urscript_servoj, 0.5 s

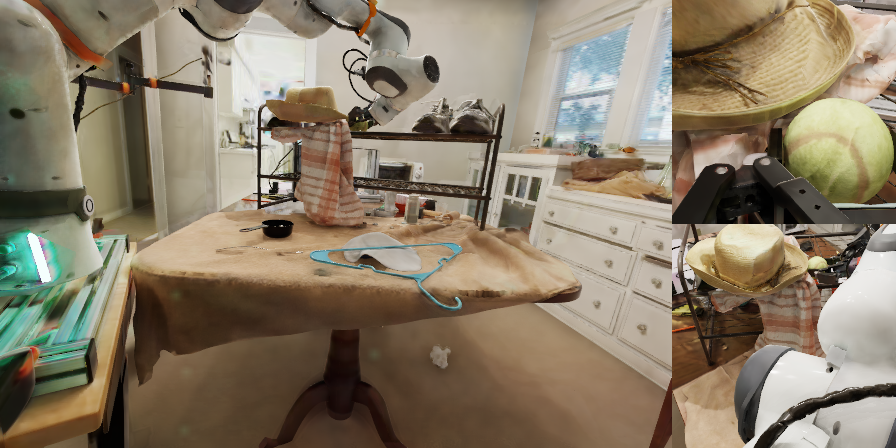R joints 8 48 -8 -62 77 99 72, 765 288 344, 2 94 -34, 100 -2 -1, 63. Camera 174 -644 256, 48 85 -24, 88 -48 6
servoj([0.1477, 0.8442, -0.1391, -1.0881, 1.3432, 1.7234, 1.2554])
rq_move(64)

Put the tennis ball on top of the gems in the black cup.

servoj([0.1032, 0.7178, -0.1766, -1.2243, 1.3181, 1.6991, 1.2323])
rq_move(185)
